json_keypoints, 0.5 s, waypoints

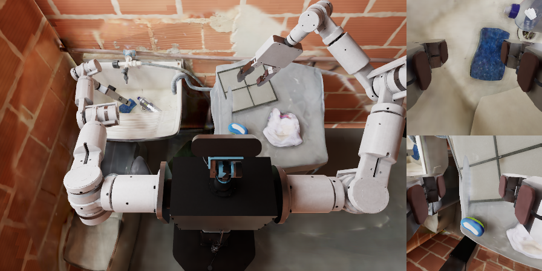R 612 -169 194, 9 41 -91, 6 -91 -40, 101. L 771 603 -180, 34 -16 -93, -54 -84 -5, 101. Camera -199 45 1152, 47 1 -88, 0 -100 -1
{"right": {"points": [601.4, -217.5, 303.5, 608.1, -113.5, 218.6, 615.5, -224.0, 170.0]}, "left": {"points": [730.2, 621.7, -68.4, 738.7, 551.8, -182.9, 803.6, 654.0, -176.3]}}

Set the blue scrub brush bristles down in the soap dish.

{"right": {"points": [601.8, -218.1, 302.8, 607.3, -113.9, 218.1, 614.8, -224.2, 169.2]}, "left": {"points": [735.0, 627.0, -56.0, 747.9, 556.8, -169.9, 809.6, 660.7, -162.6]}}
